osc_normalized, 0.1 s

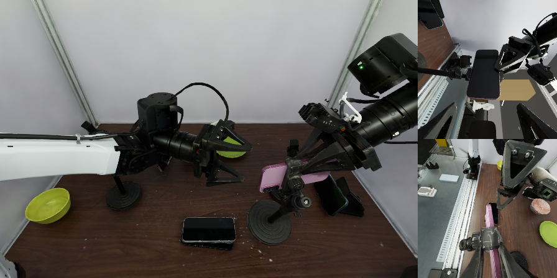R 158 -164 326, -5 74 -67, 99 11 5, 22. L 183 -59 300, -35 -94 -5, -6 -3 100, 87. Camera -88 6 583, 77 0 -63, 0 -100 0

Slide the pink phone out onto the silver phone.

[0.000, 0.000, 0.000, -0.002, 0.004, -0.002, 1.00, -0.002, 0.001, -0.002, 0.000, 0.000, 0.000, -0.87]
